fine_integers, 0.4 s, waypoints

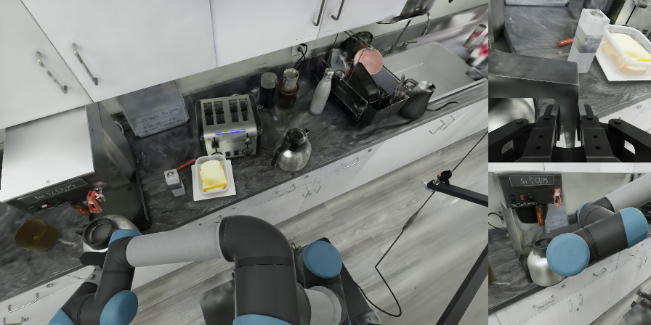R 580 -217 154, -39 -76 -52, -92 32 24, 13. Camera 282 77 989, -13 -50 -85, -97 26 0
57990,-21675,15392,13635,-16664,4787,1310

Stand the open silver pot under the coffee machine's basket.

58918,-27804,13934,13625,-16642,4703,46
